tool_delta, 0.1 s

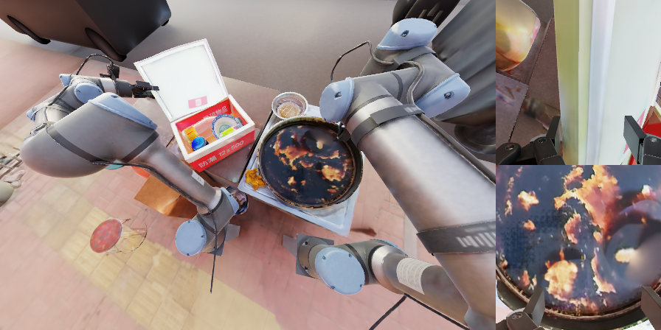R 305 483 345, 0 100 0, 19 0 98, 87. L -553 486 680, 61 57 55, 77 -60 -22, 59. Camera 767, -8 91 40, 100 9 0

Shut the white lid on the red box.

R500500500500500500499 L499545465499499530491
